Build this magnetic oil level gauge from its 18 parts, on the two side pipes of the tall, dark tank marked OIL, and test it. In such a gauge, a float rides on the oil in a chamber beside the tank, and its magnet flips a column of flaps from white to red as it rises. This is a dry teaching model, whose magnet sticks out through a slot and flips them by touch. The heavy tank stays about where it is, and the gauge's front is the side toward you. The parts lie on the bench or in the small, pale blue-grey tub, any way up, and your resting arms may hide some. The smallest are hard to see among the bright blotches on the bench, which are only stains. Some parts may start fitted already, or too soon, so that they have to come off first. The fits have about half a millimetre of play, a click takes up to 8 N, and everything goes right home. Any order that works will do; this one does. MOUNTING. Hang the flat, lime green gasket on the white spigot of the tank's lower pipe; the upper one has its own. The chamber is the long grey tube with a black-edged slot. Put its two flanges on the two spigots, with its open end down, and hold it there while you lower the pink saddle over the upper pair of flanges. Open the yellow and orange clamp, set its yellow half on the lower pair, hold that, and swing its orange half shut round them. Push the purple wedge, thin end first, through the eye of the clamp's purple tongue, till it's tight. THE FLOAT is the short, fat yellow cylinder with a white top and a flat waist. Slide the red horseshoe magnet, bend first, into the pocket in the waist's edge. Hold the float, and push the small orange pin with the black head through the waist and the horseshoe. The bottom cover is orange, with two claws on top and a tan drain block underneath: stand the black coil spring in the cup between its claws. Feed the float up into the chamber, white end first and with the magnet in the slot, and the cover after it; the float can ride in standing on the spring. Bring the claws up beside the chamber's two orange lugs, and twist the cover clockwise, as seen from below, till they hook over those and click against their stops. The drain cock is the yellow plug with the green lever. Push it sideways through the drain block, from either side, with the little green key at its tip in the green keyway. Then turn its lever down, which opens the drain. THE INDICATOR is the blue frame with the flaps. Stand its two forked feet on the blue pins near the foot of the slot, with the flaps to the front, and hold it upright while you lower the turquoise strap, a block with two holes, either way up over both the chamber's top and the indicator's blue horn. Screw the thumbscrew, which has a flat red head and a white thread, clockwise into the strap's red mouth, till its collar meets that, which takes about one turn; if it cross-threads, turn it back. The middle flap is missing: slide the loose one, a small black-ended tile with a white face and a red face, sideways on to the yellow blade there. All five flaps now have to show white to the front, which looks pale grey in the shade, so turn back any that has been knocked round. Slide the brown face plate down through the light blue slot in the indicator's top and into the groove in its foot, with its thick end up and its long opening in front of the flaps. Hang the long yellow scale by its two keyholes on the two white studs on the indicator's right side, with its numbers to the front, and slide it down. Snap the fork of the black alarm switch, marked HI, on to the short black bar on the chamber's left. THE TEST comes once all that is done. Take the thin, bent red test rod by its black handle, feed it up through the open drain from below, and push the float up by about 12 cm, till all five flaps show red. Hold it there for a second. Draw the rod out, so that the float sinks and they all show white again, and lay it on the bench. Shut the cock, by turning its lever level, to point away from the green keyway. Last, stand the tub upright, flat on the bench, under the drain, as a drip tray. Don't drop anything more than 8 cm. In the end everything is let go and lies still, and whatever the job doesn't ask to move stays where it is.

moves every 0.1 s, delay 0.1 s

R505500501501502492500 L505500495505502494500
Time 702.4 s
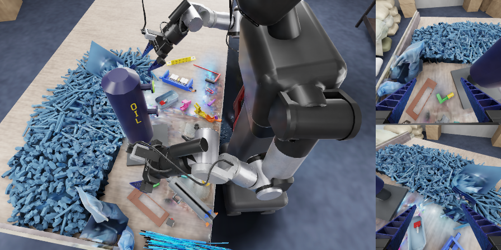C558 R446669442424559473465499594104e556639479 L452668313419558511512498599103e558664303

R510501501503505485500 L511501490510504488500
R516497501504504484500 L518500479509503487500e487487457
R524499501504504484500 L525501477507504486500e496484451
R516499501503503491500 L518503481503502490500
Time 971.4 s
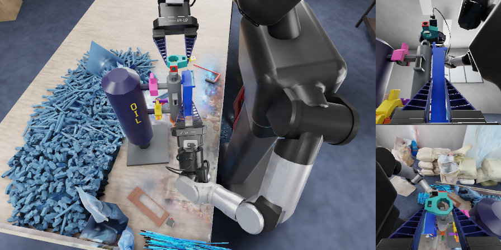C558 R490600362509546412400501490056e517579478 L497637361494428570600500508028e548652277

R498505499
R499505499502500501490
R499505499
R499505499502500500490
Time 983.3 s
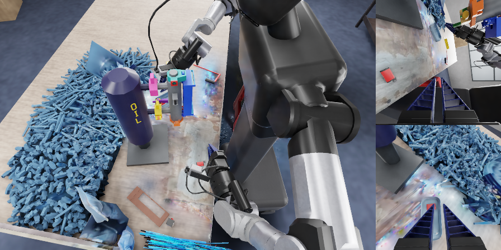C558 R463698425442578476444484581022e540618488 L519690346476530592520409535015e557614249

R509517504505499485500
R504510503503499490500
R505507500502498491500
R509508500502498490500
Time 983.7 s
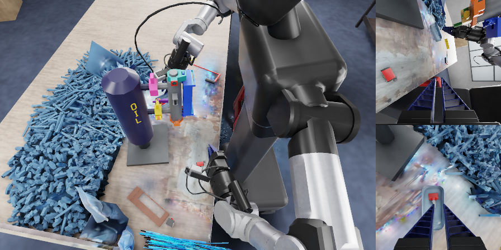C558 R467704426458588479440490579022e533618486 L519690345476531592519408535015e557614249

R507506500502498491500
R504504500501499494500
R500504499500499496500
R500506498
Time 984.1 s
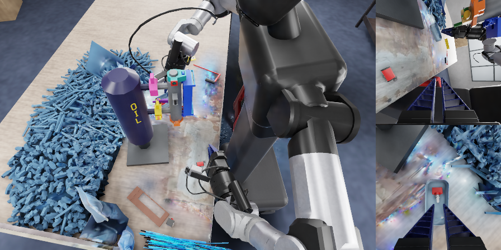C558 R470707426468593480437495577022e530618485 L519690345476531592519408535015e557614249

R499506498500500498500
R500506498
R500505498500499498500
R500505498
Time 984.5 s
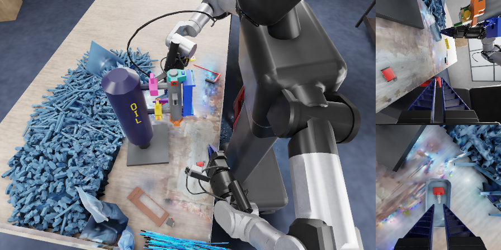C558 R470709425470593480436496577022e529619484 L519690345476531592519408535014e557614249

R499502499
hold
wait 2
R500506502499500498500
R502510503498500496500
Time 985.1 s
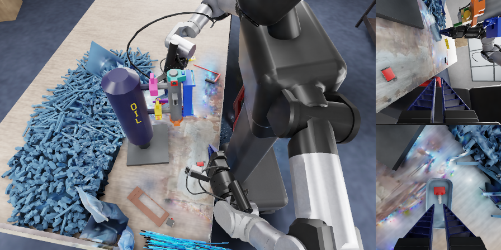C558 R470711425472594479435498576022e528620483 L519690345476531592519408535014e557614249

R502511504497501496500
R500506502
R499506501
R499506498
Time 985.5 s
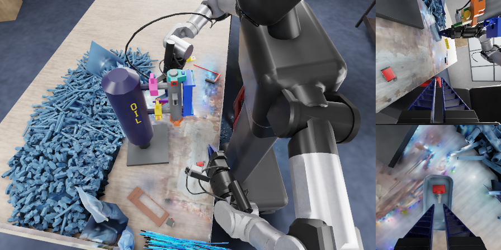C558 R471714426475594477436502577022e528621483 L519690345476531592519408535014e557614249

R499506498
R499506499
R498506499
R498506499
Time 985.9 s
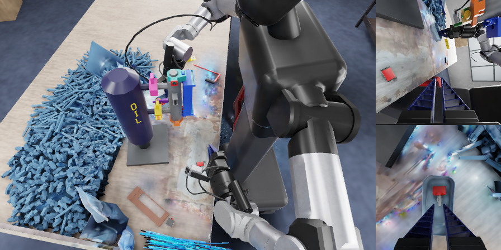C558 R470716426475594477436502577022e528622482 L519690345476531592519408535014e557614249

R499504499
R499502499500500500479
R499500499500500500479
R499500499500500500491
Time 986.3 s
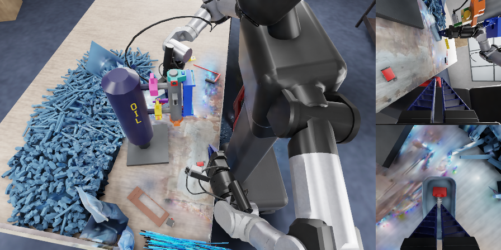C558 R470717426476594477436502577007e528623481 L519690345476531592519408535014e557614249

R500500500500500500494
R500500500500500500494
R500500500500500500494
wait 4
R500488500 L497503509
R500476500 L495506517499499500500
R497469500499499502494 L496503513
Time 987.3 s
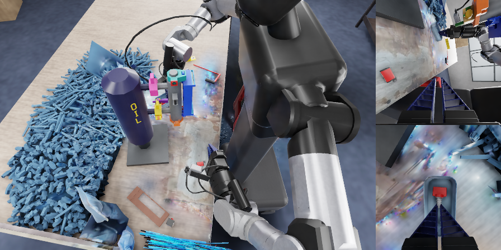C558 R470713426476594477436502577007e528620483 L518692348475532591518409537014e556615249

R498470499 L499498506
R502475494493495505494 L499498502
R505478488488490508494 L499498502
R513481485487489508494 L499499501
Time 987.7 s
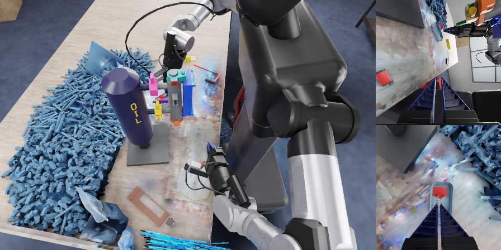C558 R471702423472590466430505571007e532613487 L518692349475532591518409537014e556617250

R515479478487490509494
R519482475488491508494
R520485473490491508494
R516488478492493506494
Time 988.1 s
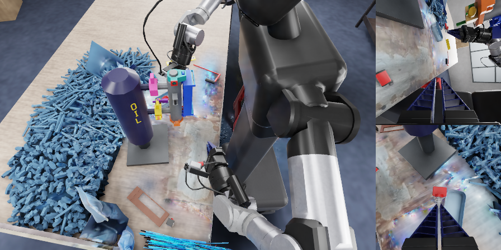C558 R477695414468580449421507560007e539607491 L518692349475532591518409537014e556617250

R517490477493492506494
R519490474493492507494
R522490471493492506494
R522492471494492506494
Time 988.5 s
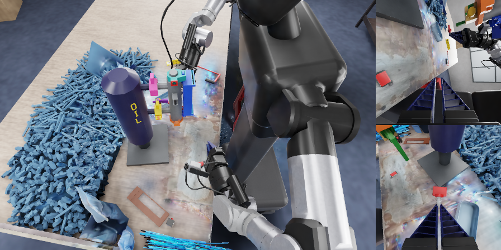C558 R485690403467569436413504549007e543607492 L518692350475531592518409536014e556617250

R522494469494491507494
R522495469494492507494
R515497479496495504494e510515498
R515497479496494503494
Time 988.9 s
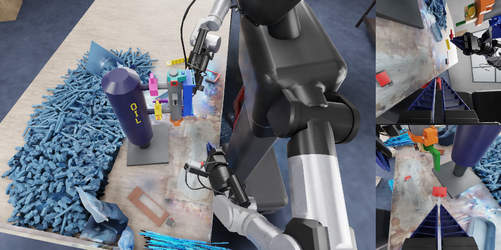C558 R492689393468562428408499539007e546612492 L518692350475531592518409536014e556617250

R517498474496492506494
R522499469496491507494
R515500479497494504494
R515502480498493504494
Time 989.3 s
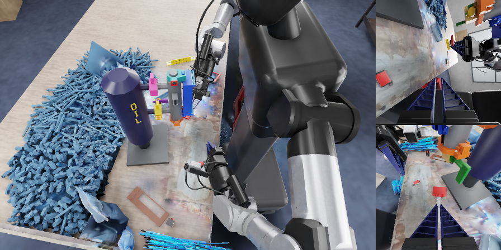C558 R500688382472556422404492528007e548621489 L518692350475531592518409536014e556617250

R517504474499490506494
R519505472499489506494
R517507475499488506494
R515508479500488505494
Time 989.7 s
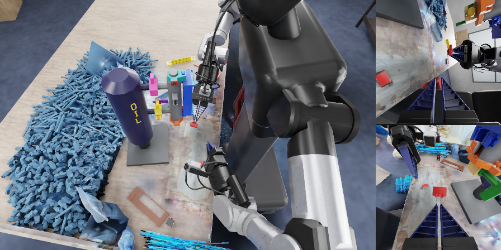C558 R507690371480552417402483513007e547627486 L518692350475531592518409536014e556617250

R512507482500490505494
R507505488500494503494e496509494
R506505491500494502494
R505506492501492503494
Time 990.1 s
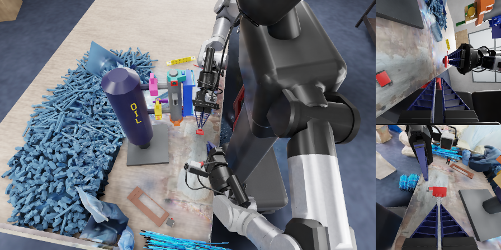C558 R511693366487552415402478501007e542630483 L518692350475531592518409536014e556617250

R505505492501492503494
R504504493501494503494
R503503495501495502494
R502503496500496501494
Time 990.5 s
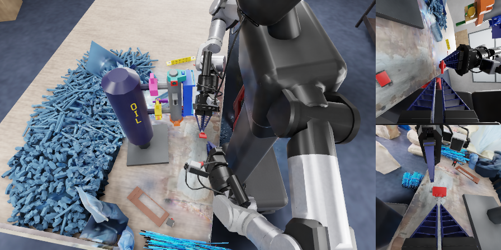C558 R513694363493553415404475492007e537631482 L518692350475531592518409536014e556617250

R501503497501494502494
R502504497502491503494
R501505497502489504494
R500504499501492503494
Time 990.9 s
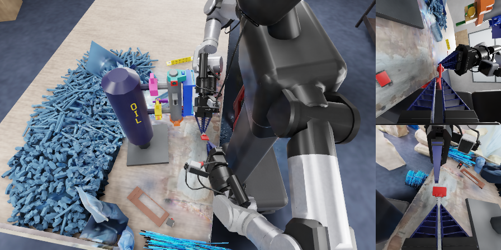C558 R515696361502554416407471479007e531629480 L518692350475531592518409536014e556617250

R499502500501497501494
hold
hold
hold
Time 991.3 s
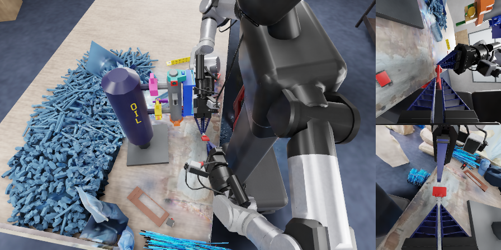C558 R514697362504555416407470476007e527627479 L518692350475531592518409536014e556617250

hold
L498502506501501501500
L497504510
L498506509501500501500
L499505505
